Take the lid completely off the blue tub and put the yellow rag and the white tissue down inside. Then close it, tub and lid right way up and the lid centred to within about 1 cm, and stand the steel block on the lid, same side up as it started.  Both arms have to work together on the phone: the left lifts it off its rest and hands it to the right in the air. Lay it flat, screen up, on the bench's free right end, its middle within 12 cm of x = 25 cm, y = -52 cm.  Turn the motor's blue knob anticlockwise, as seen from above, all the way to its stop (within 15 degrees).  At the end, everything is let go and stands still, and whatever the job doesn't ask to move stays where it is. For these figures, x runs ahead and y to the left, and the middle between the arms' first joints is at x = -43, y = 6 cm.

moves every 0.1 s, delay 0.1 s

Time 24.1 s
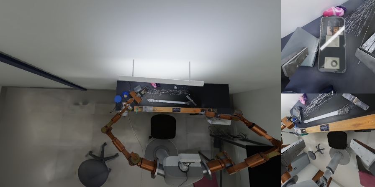C581 R664807241447583514582555486084e769729181 L503862300554569549567501426084e413810198

L511513508500502500500
L511513508
L509511507
L508510507
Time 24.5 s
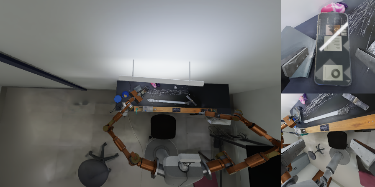C581 R664807241447583514582555486084e769729181 L507867303554569548566500425084e417812201

L508510507
L507508505
L505506504
L503504503500500501478
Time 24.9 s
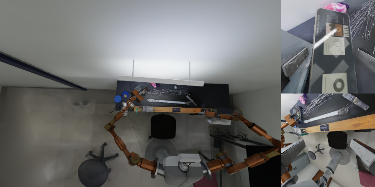C581 R664807241447583514582555486084e769729181 L510869306555568549566500425084e420814203

L501503501500500501478
L500502500500500501489
L500502499500500500489
L499502499500501500489
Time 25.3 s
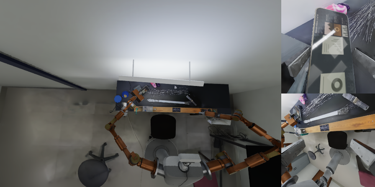C581 R664807241447583514582555486084e769729181 L511869307555567549567500425074e421815204

L499502499
L499502499
L499502499
L499502499
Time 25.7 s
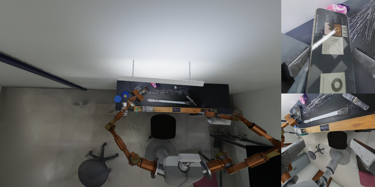C581 R664807241447583514582555486084e769729181 L511869307556567549566500425074e420815204

L500502499
L500502499
L499502499
L499502499
L500502499
L499502499
L499502499500500501514
L500502499500500501511
L499503499499501501505
hold
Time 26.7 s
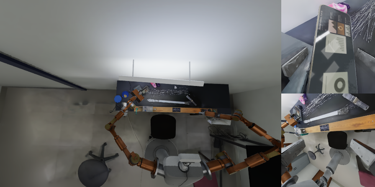C581 R664807241447583514582555486084e769729181 L511869307555568549566500425084e420815204

hold
hold
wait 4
L499498500
L499495500
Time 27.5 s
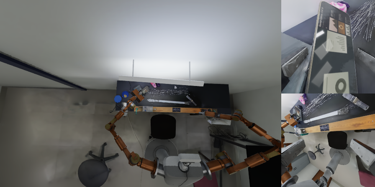C581 R664807241447583514582555486084e769729181 L511870307555568548566500425084e421815204

L499492500
L499489500501501500500
L499489500
L499489501
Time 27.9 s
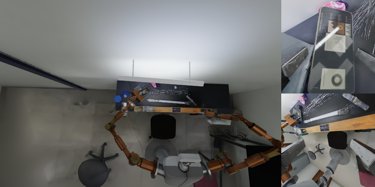C581 R664807241447583514582555486084e769729181 L511869306555569547564501423084e420814204

L500493501
L500497501
hold
L500498501
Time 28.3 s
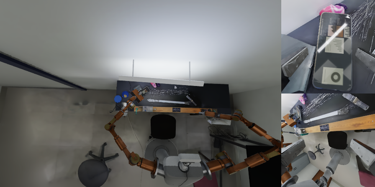C581 R664807241447583514582555486084e769729181 L511866306555569547564501423084e420813204

L501498501
hold
L502500500500502499500
L503502500500503499500
L504503501500504500500
L505503500500505500500
L503502500499503499500
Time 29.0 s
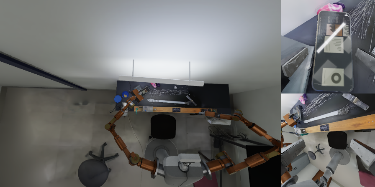C581 R664807241447583514582555486084e769729181 L511867306558569544560501420084e421814205

hold
hold
hold
hold
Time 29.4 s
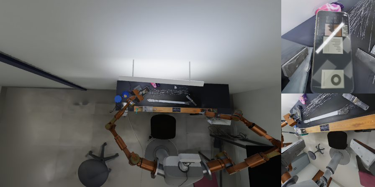C581 R664807241447583514582555486084e769729181 L512868306559569543559500419084e421814205

L502501500
L503502501
L505505503
L506507504
L506506503
L505505503
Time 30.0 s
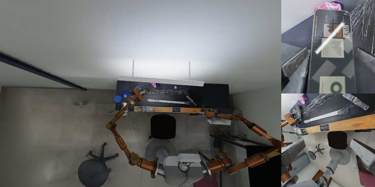C581 R664807241447583514582555486084e769729181 L514870307559569543559500419084e423815206

L503503502
hold
hold
hold
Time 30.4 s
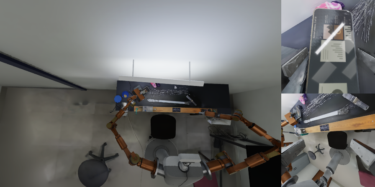C581 R664807241447583514582555486084e769729181 L515870308559568543559500419084e424816207

L500500500500500500478
L500500500500500500478
L500500500500500500486
L500499500500500500486
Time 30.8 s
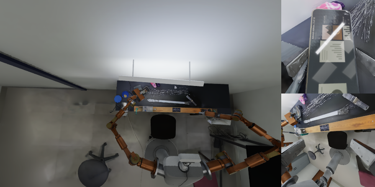C581 R664807241447583514582555486084e769729181 L515870308559568543559500419077e424816207

L501500500500500500486
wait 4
R495502505499502500500 L500497500
R490503511498504500500 L500494500
R484505520496506500500 L499488500
R480507526494508500500 L500482500
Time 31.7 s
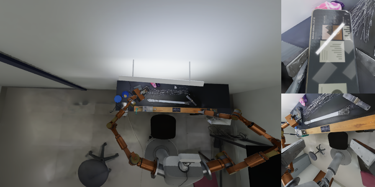C581 R662807244447583514581555482084e765728184 L515870307559569542559500419077e424815207

R478509528494508500500 L502473500
R477509527494508500500 L503466501
R477509527494509501500 L514468500502500502490
R477508528494508501500 L523473498502500504490
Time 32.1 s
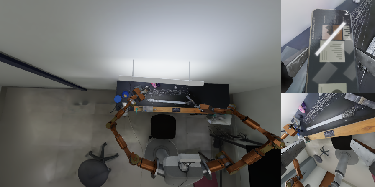C581 R653810256448584514578554467084e754726195 L516859307558569542559500419077e424812209

R478509528494508500500 L535481496503500506490
R477509527494509500500 L546486496503500506490
R477509527494509500500 L552489494504500507490
R477509527494508500500 L553491493504500508490
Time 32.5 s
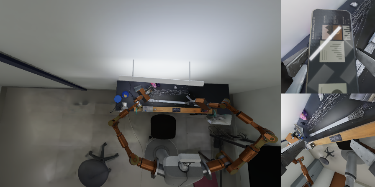C581 R644813269448585514572551453084e741727205 L531852305551573546560507420077e432809216

R477508528494508500500 L555490493504500507490
R477509528494508500500 L555490494503500507490
R477509527494508501500e473519521 L555491494503500508490
R477509527494509501500e473522520 L556491494504500508490
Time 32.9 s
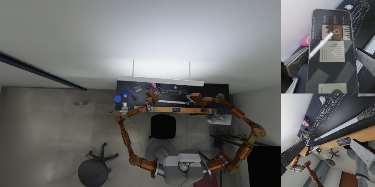C581 R634816281449585512564547440084e728731214 L553849301543576549560518422077e449808226

R478510526494508500500 L556491493504500507490
R478510524495507500500 L555491493503500507490e555484520
R480512519496506500500 L555491493503500508490e558481517
R483515514497504500500 L555490493503500508490
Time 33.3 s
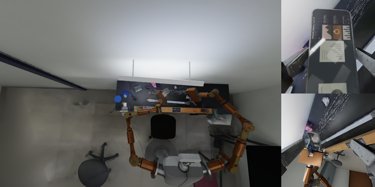C581 R626820292450586512556543430084e717738221 L576846298534578553558528423077e472804234

R485518508e487521510 L556490493503500507490
R487520504e492521509 L555490493504500507490
R488521502 L549491493503500507490
R488521502 L543493494502500506490
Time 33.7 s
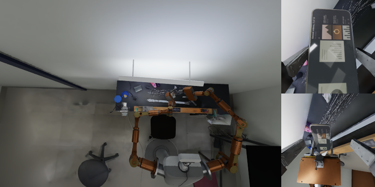C581 R620827295450586511555541427084e710746225 L598843295525578557555537425077e496798237

R489518502 L524495497502500503490
R491516501 L508498498
R495509500
R499503500
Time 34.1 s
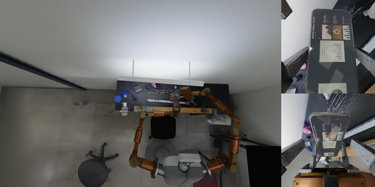C581 R616834296450586511554541427084e707750227 L607842293522578559553541426077e508795236

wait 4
R499503500
R497505500
R496509501
R494513500
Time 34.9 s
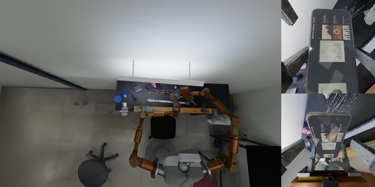C581 R615835296450586511554541427084e706751228 L607842293522578559554541426077e508795236

R494513500
R494511501
R495509501
R496508501
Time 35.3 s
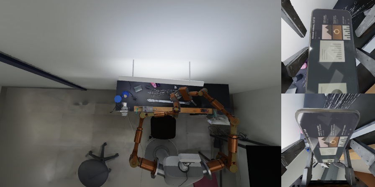C581 R613840297450586511554541427084e704754229 L607842293522578559554541426077e508795236

R498504501
hold
hold
hold
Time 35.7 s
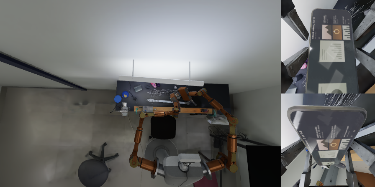C581 R612842297450586511554541427084e703755229 L607842293522578559554541426077e508795236

R499501499
R499502499
R500502500500501500478
R500501500500501500478
R500500500500500500487
R500500500499500500487
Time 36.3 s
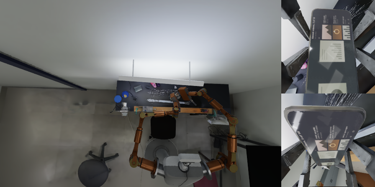C581 R612842297450586511554541427077e702755229 L606841293522578559553541426077e508795236

R500500500500500500487
hold
hold
hold
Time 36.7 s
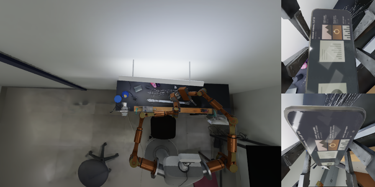C581 R612842297450586511554541427077e702756229 L606842293522578559553541426077e508795236

hold
L500500500500500500514
L500499500500500500508
hold
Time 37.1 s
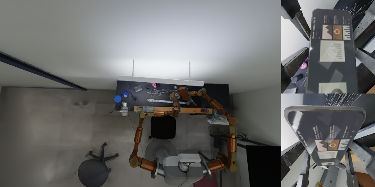C581 R612843297450586511554541427077e702756229 L606841293522578559554541426083e508795236

hold
hold
hold
L499495497
L497491493
